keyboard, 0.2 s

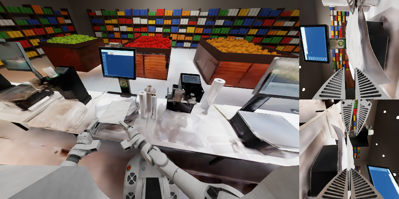R -218 595 405, -72 4 69, 1 -100 7, 2. L -380 576 392, 3 13 99, -2 99 -12, 24. Base. Camera 775, 0 66 75, 100 -1 0

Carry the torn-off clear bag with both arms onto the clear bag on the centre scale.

R> d1 f11 s1 i2 e1 x2 L> r12 s26
